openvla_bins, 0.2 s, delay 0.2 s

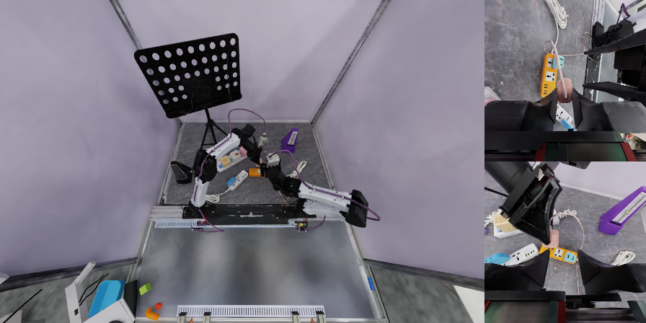R 146 22 849, -19 -65 74, 97 -24 4, 63. L 100 -2 891, 73 56 40, 9 50 -86, 27. Camera 941, -1 -48 -88

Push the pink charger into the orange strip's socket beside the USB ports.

148 122 123 122 129 134 180 128 131 131 144 127 132 40
